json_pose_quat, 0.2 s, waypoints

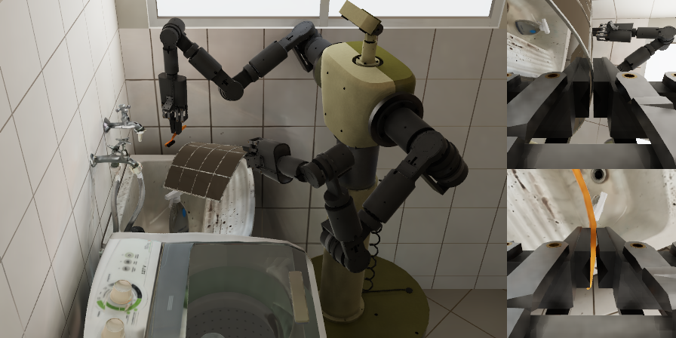R 504 -373 497, 0 -2 -100, 72 -70 1, 4. L 422 150 703, 10 -93 -35, 5 -35 94, 2. Camera 871 1411 1560, -28 -78 -56, -94 34 0
{"right": {"position": [0.504, -0.373, 0.497], "rotation": [0.008, 0.921, 0.389, -0.002], "gripper": 0.004}, "left": {"position": [0.422, 0.150, 0.703], "rotation": [0.569, 0.820, 0.051, 0.027], "gripper": 0.002}}

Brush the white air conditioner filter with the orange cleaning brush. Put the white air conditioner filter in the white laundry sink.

{"right": {"position": [0.503, -0.374, 0.495], "rotation": [0.008, 0.922, 0.386, -0.005], "gripper": 0.000}, "left": {"position": [0.426, 0.140, 0.699], "rotation": [0.561, 0.825, 0.065, 0.016], "gripper": 0.000}}
